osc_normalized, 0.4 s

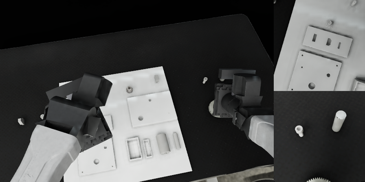R 389 -335 33, 63 -15 -77, -23 -97 0, 30. L 329 73 151, 31 10 -95, 25 -97 -2, 43. Camera 145 -1 763, 44 -10 -89, -22 -98 0

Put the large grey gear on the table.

[-0.003, 0.003, -0.008, -0.003, 0.001, 0.000, 1.00, 0.000, -0.003, 0.003, -0.004, -0.005, 0.002, -0.15]
